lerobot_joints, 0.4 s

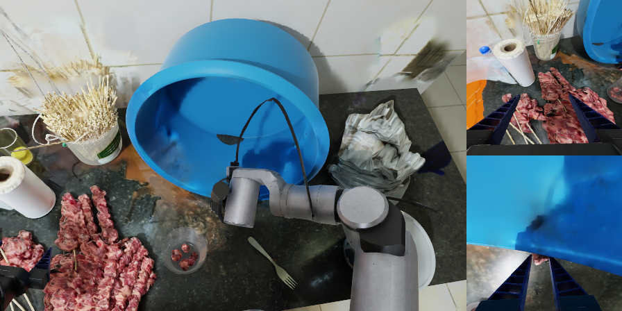R joints -84 -45 99 -87 -70 53 -10, 433 -156 15, 27 -4 -96, -12 -99 0, 36. L joints 25 36 27 -142 55 59 98, 343 331 196, 80 -19 -58, -25 -97 -2, 103. Camera 152 -9 959, 43 -17 -89, -15 -98 12
{"right_j1.pos": -84.4, "right_j2.pos": -45.1, "right_j3.pos": 98.6, "right_j4.pos": -87.0, "right_j5.pos": -69.6, "right_j6.pos": 53.0, "right_j7.pos": -9.9, "right_grip.pos": 34, "left_j1.pos": 24.9, "left_j2.pos": 35.6, "left_j3.pos": 27.5, "left_j4.pos": -141.6, "left_j5.pos": 55.3, "left_j6.pos": 58.5, "left_j7.pos": 97.6, "left_grip.pos": 100}

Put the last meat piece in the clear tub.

{"right_j1.pos": -84.4, "right_j2.pos": -45.1, "right_j3.pos": 98.7, "right_j4.pos": -87.2, "right_j5.pos": -69.5, "right_j6.pos": 53.0, "right_j7.pos": -9.7, "right_grip.pos": 14, "left_j1.pos": 24.9, "left_j2.pos": 35.6, "left_j3.pos": 27.5, "left_j4.pos": -141.6, "left_j5.pos": 55.3, "left_j6.pos": 58.5, "left_j7.pos": 97.6, "left_grip.pos": 100}
